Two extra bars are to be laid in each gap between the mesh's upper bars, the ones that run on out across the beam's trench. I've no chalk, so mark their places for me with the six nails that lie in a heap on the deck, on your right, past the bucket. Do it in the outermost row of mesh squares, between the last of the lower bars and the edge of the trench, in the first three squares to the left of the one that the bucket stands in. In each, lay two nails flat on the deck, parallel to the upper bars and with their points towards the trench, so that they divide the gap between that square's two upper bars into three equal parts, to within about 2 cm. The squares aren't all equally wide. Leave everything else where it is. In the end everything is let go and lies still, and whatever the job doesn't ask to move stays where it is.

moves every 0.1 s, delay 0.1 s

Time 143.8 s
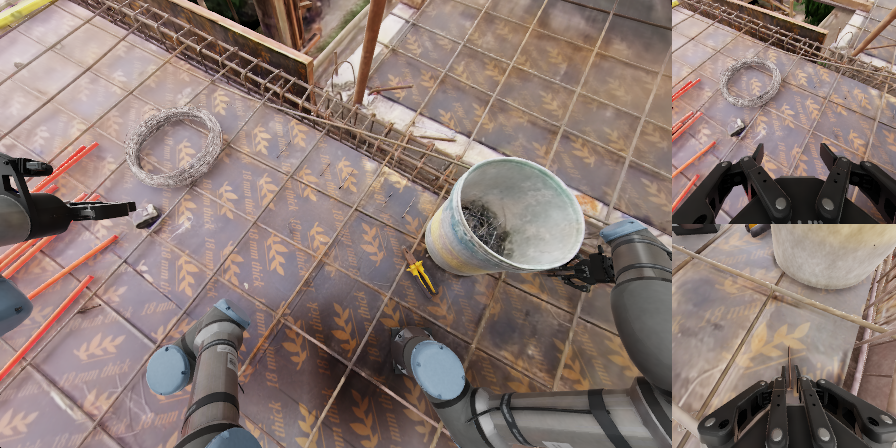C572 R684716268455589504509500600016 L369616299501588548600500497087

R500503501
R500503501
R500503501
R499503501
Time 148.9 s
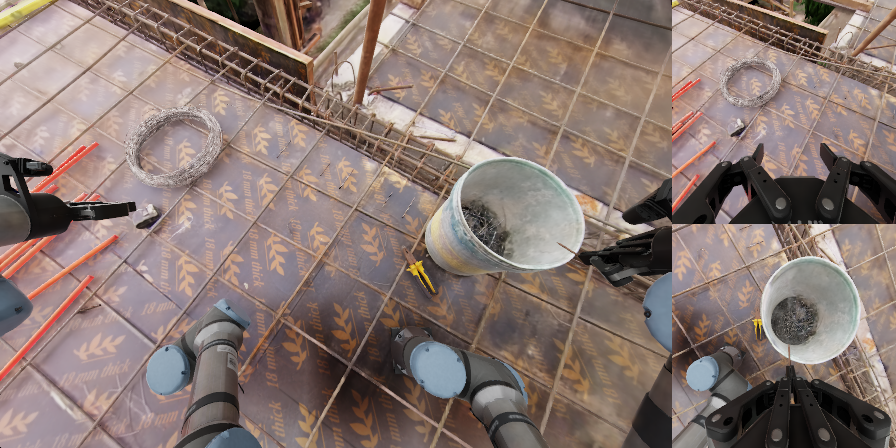C572 R604604267504599512586490550003 L369616299501588548600500497087

R457466522508513499497
R469475515506509500497
R482485508504505500497
R491491503502503500497
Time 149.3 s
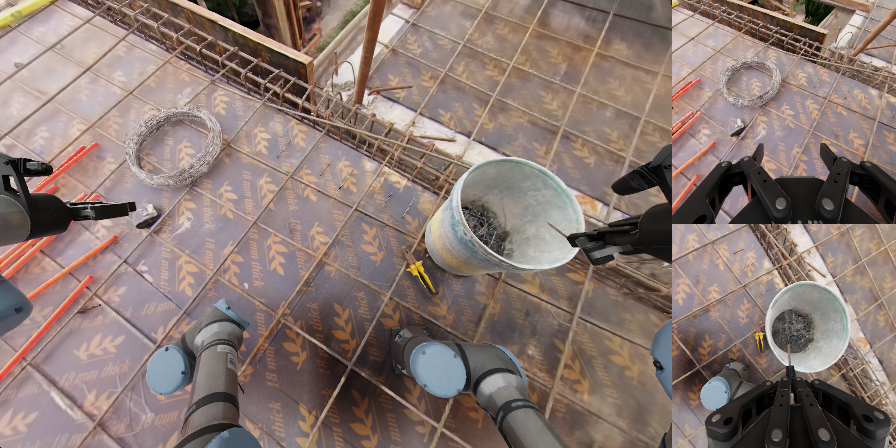C572 R594597272506598517591487540003 L369616299501588548600500497087

R496495501
R499497499
R500498499
hold
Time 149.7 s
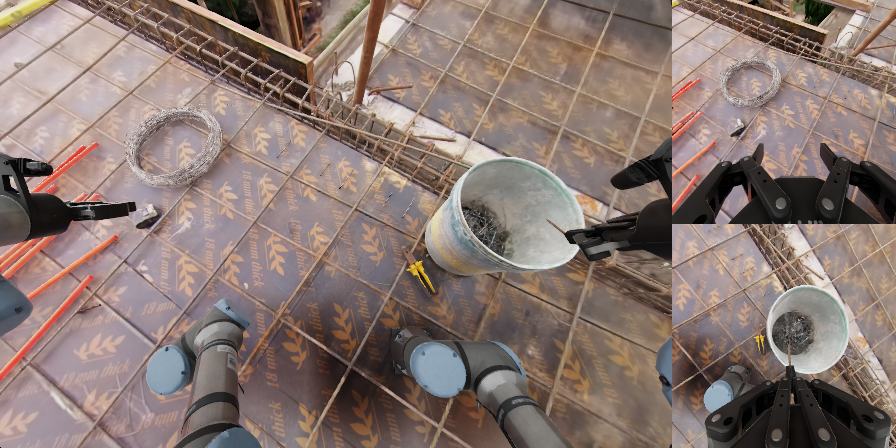C572 R593596273507598518591487539003 L369616299501588548600500497087

hold
hold
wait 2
R500500504
R498498516501501500497
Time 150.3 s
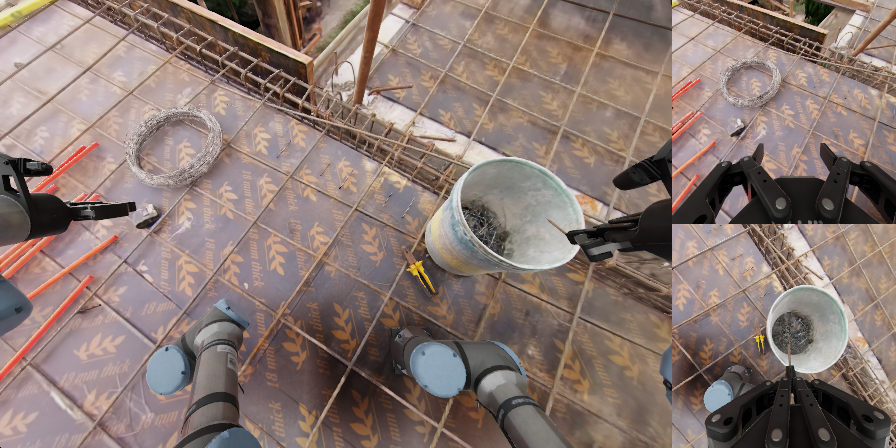C572 R593596273507598518591487539003 L369616299501588548600500497087

R494495536502503500497
R489492561504506500497
R481491587506509501497
R472491613508512502497
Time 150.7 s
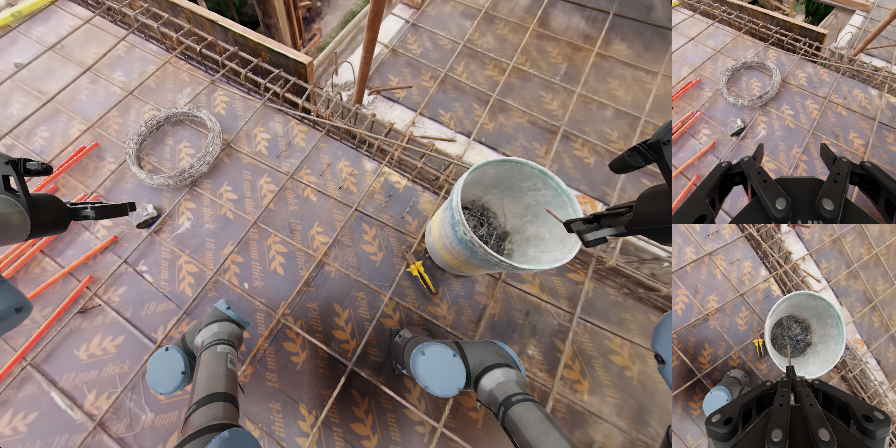C572 R592594282507598520592486536003 L369616299501588548600500497087

R460493637509514503497
R465496612508512502497
R453501627509513503497
R438508641510515505497
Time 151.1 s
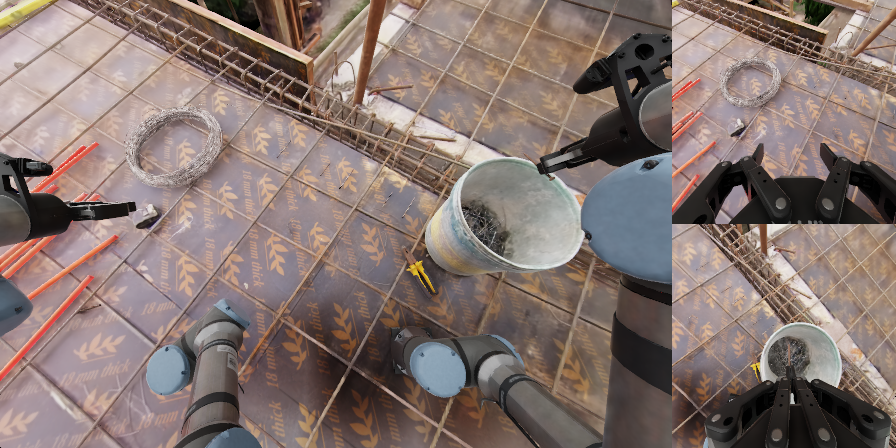C572 R585593311508596526596485525003 L369616299501588548600500497087

R446508615508512504497
R428517634510514506497
R443515600507510505497
R421525621509513507497
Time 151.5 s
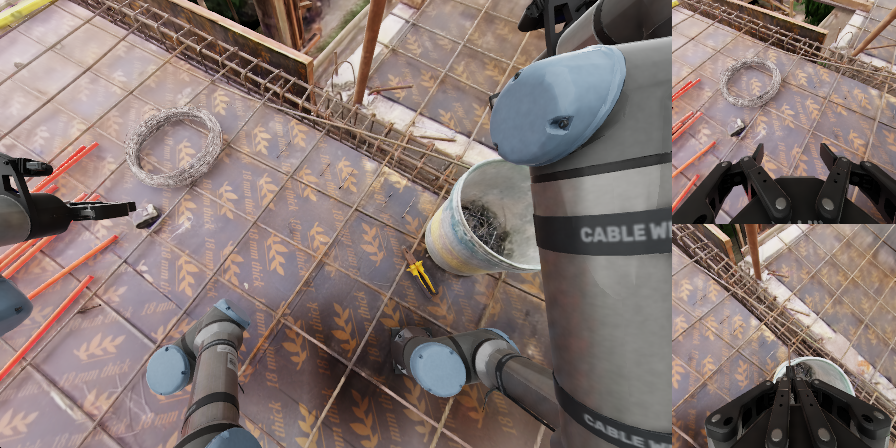C572 R571595342508594532598488513003 L369616299501588548600500497087

R437521592507510505497
R411534615510513508497
R429528588508510506497
R400544609510514509497
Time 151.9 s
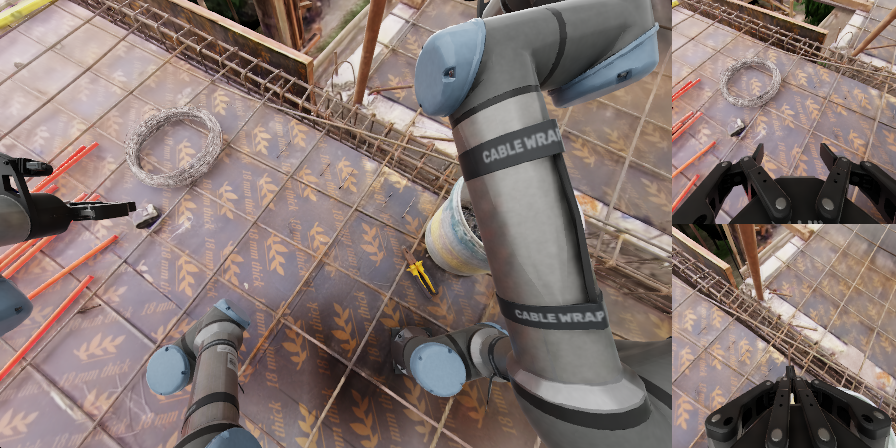C572 R554601367506592538600492503003 L369616299501588548600500497087

R420536582507511507497
R390554600509514511497
R413544575507510509497
R382563589509513512497
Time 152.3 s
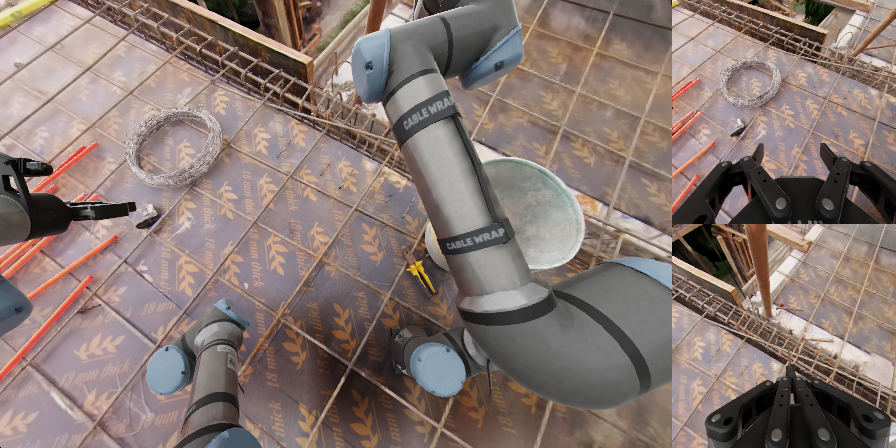C572 R533611390504590544600499492003 L369616299501588548600500497087

R407551567507510509497
R377571577508513513497
R403557556506510510497
R374578562508512514497
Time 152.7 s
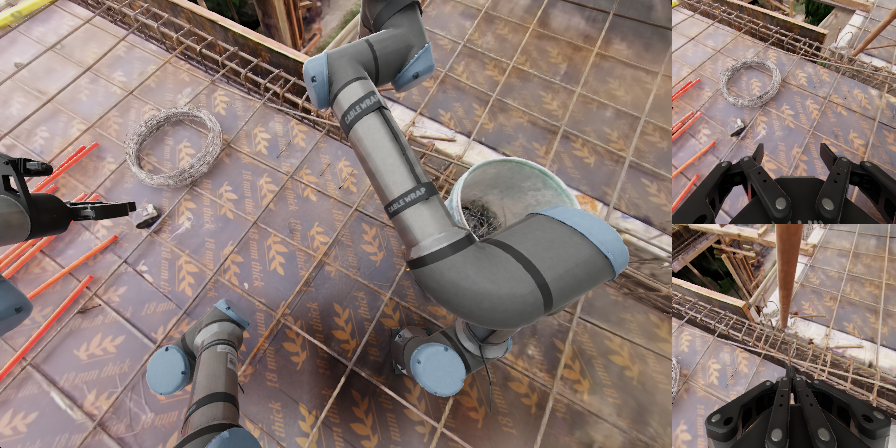C572 R508625409501587549598509483003 L369616299501588548600500497087

R402562545506509511497
R375583547507512514497
R403566533505509511497
R378586532506511515497
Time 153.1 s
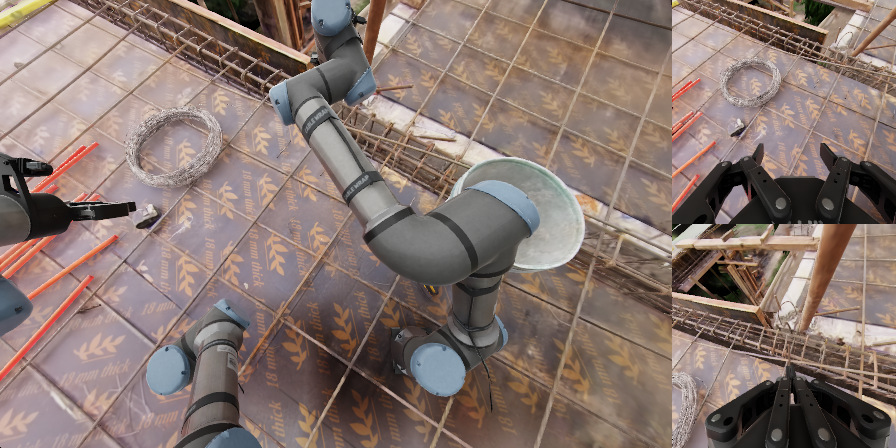C572 R486639420497584554595518476003 L369616299501588548600500497087

R406568522504508512497
R384588519505510515497
R412568512504508512497
R393586507504509515497
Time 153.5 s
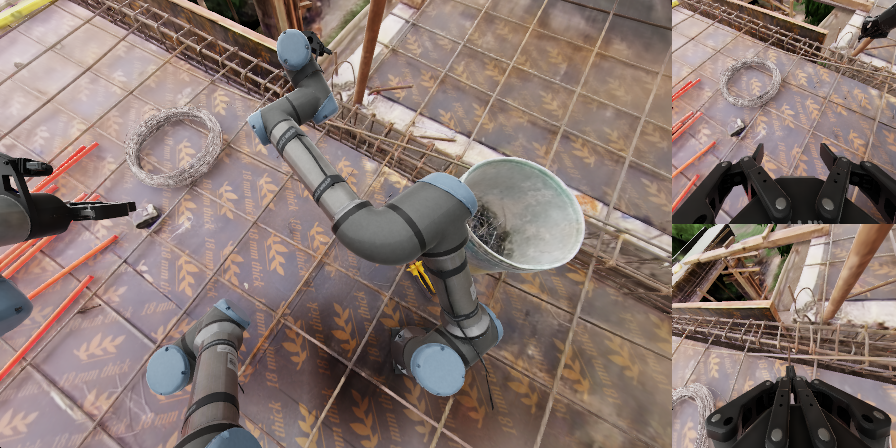C572 R458659428492581558590531469003 L369616299501588548600500497087

R419567503503507511497
R404583497503508514497
R396594489503509516497
R416578489503508513497
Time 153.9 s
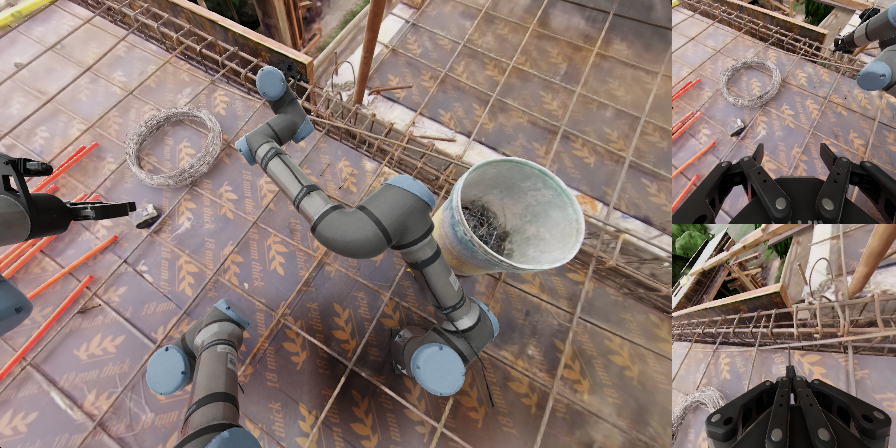C572 R436678429488578562584542464003 L369616299501588548600500497087

R413583483503508514497
R418582479502508514497
R423580477502507514497
R433572477501506513497
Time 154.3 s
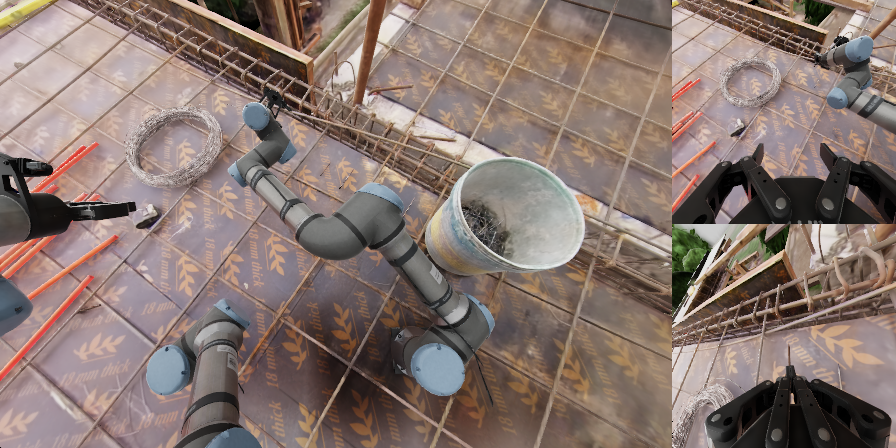C572 R415697425483574565575552460003 L369616299501588548600500497087

R449556480501504510497
R466538486501503507497
R480523491500502504497
R489513494
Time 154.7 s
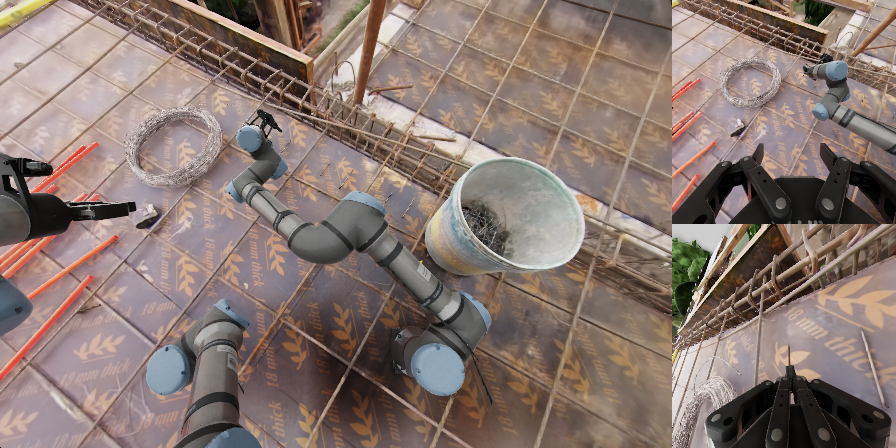C572 R404709422480572566570558458003 L369616299501588548600500497087

R494507497
R496504497
R497503498
R498503498
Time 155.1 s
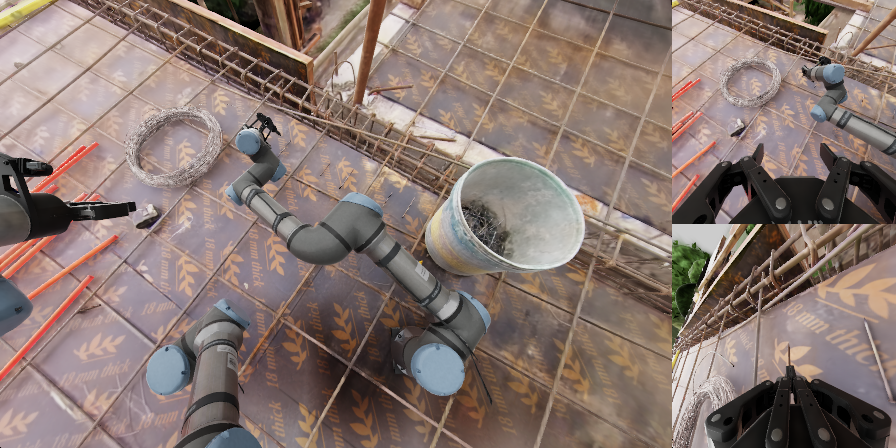C572 R403711421479572566569559457003 L369616299501588548600500497087

R499502499
hold
hold
hold
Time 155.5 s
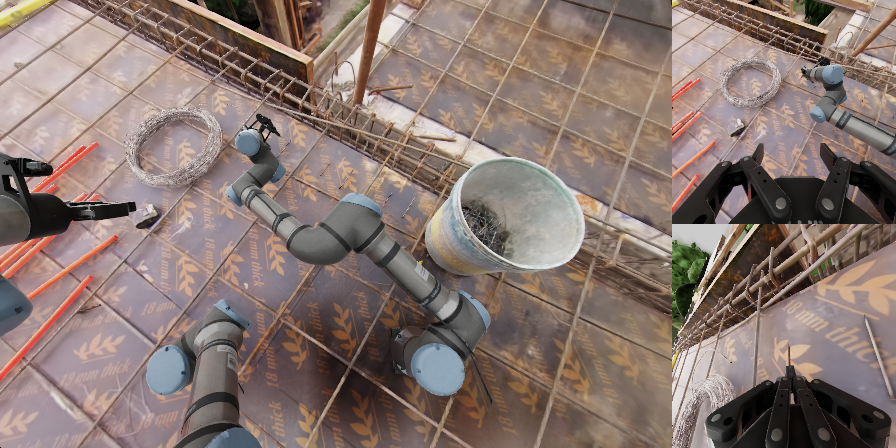C572 R402711421479572566569559457003 L369616299501588548600500497087

hold
R499505499
R499511498
R499516498
R499519498
R500518499
R500516500
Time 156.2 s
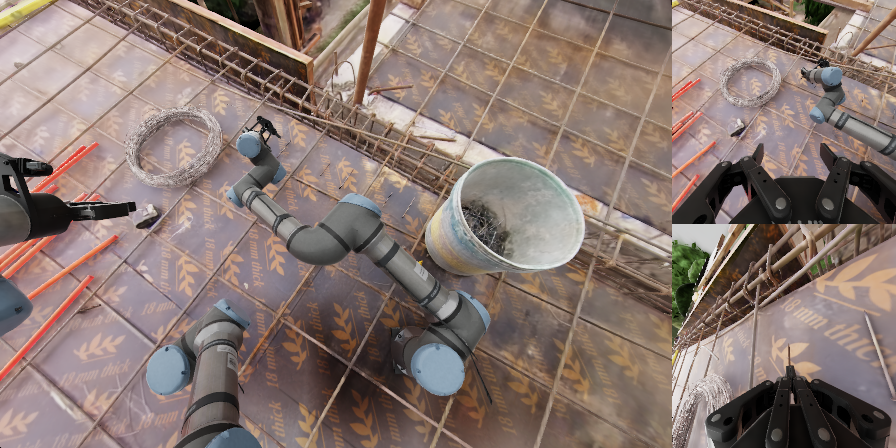C572 R402715420479572566569559457003 L369616299501588548600500497087

R500511500500500500514
R500507500500500500512
R500502500500500500512
R500501500500500500512
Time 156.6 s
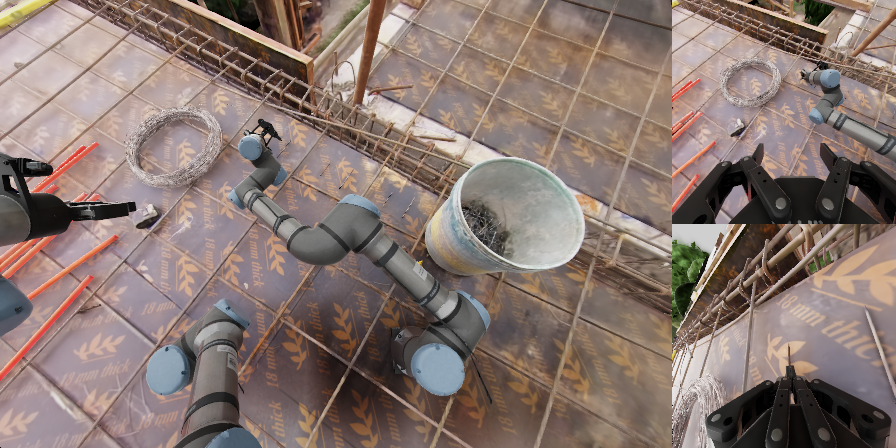C572 R402717420479572566569559457011 L369616299501588548600500497087

R500494500
R500488500
R501475498
R503461496
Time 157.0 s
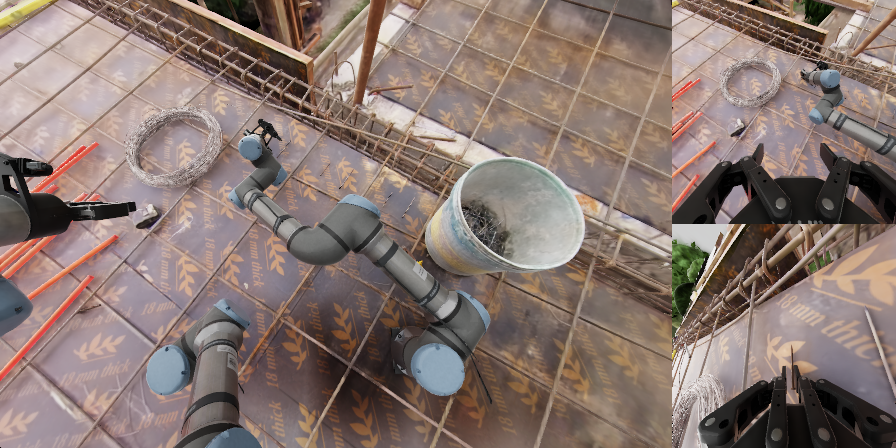C572 R402717420479573566569558457015 L369616299501588548600500497087

R509446487500500500540
R515437479500500500540
R521432471500500500540
R525428465501500500540
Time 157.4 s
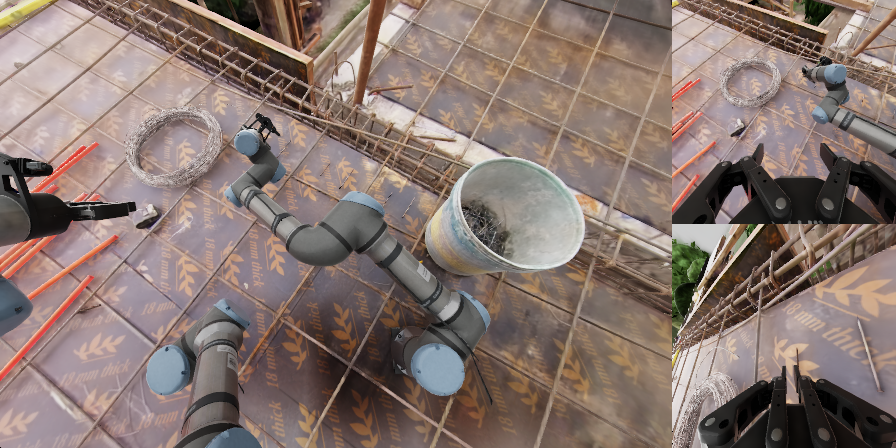C572 R404705417480573566569558457027 L369616299501588548600500497087

R528427462501500500540
R530427460501500500540
R531427459500500501533
R531427458500500501533
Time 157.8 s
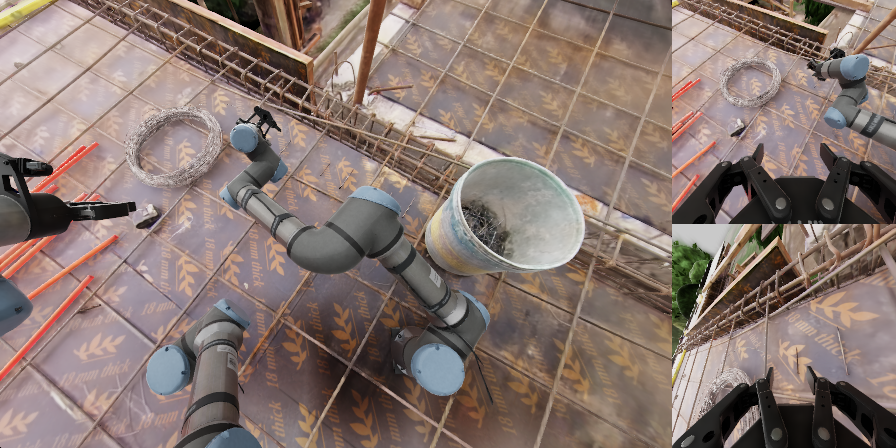C572 R411688408480572566569558457063 L369616299501588548600500497087

R532428458500500501524
R532428458500500500510
R532428458
R532429458
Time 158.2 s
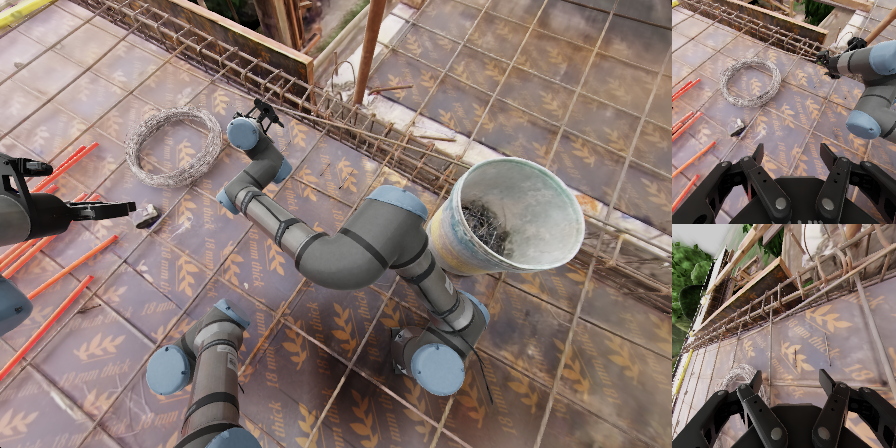C572 R418671398479572566569559457088 L369616299501588548600500497087

R524445468
R517462478
R510478487
R506488493
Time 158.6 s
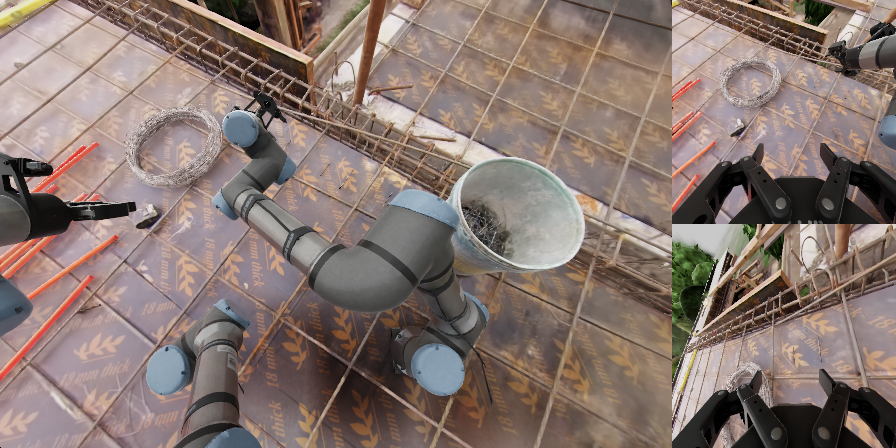C572 R423659391480572566569558457088 L369616299501588548600500497087

R503493496
R502496498
R501498499
hold
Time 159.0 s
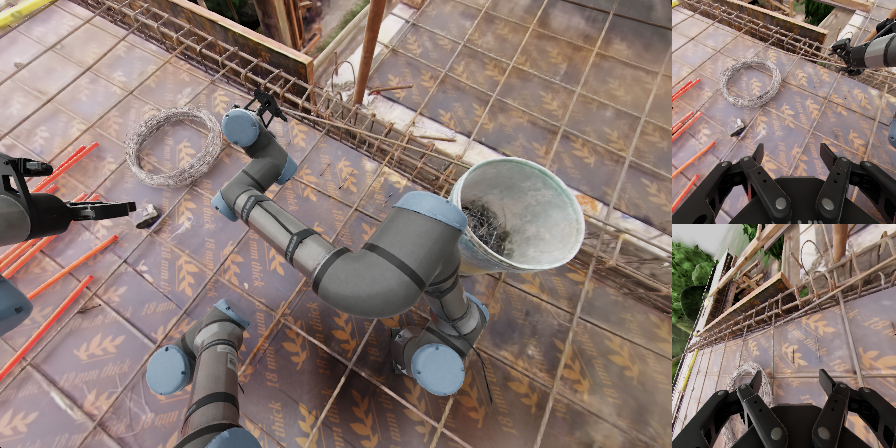C572 R424657390480572566569558457088 L369616299501588548600500497087

hold
R499502501
R499502501
R499502501
R499502501
R499502501
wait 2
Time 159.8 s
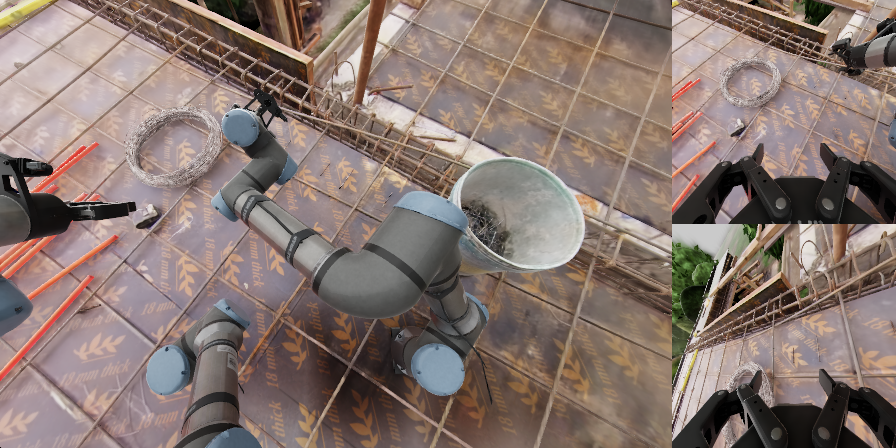C572 R424657390480572566569558457088 L369616299501588548600500497087

hold
hold
hold
hold
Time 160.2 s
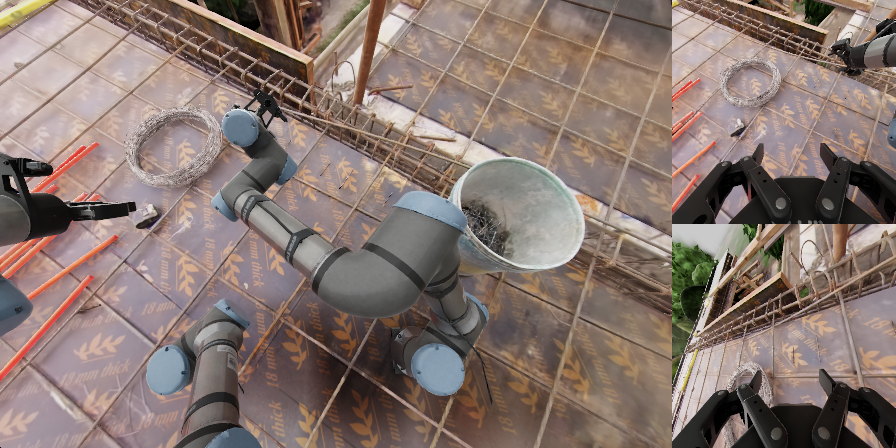C572 R424658390480572566569558457088 L369616299501588548600500497087

hold
hold
hold
hold
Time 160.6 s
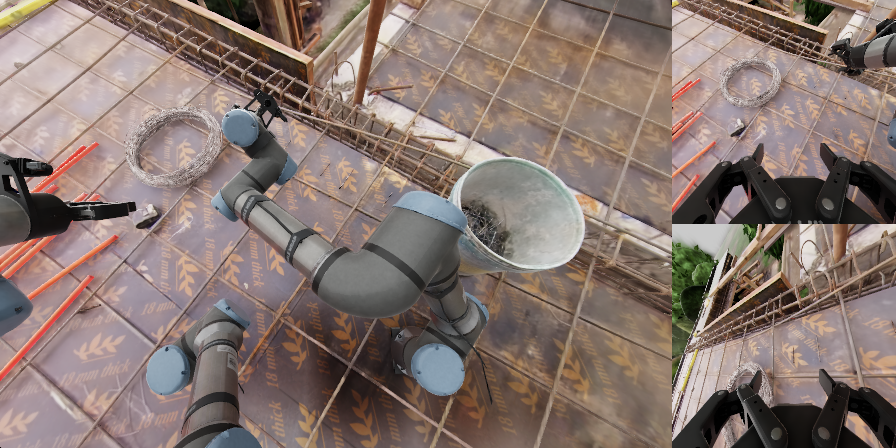C572 R424658390480572566569558457088 L369616299501588548600500497087

hold
hold
hold
hold
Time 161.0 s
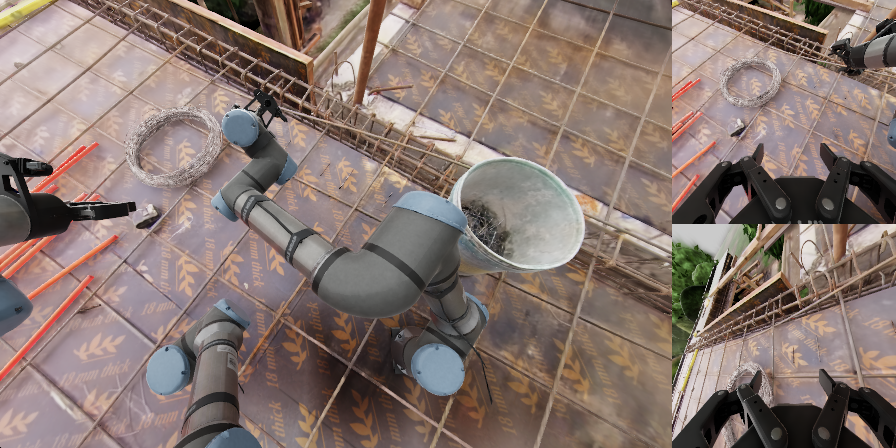C572 R424658390480572566569558457088 L369616299501588548600500497087

done
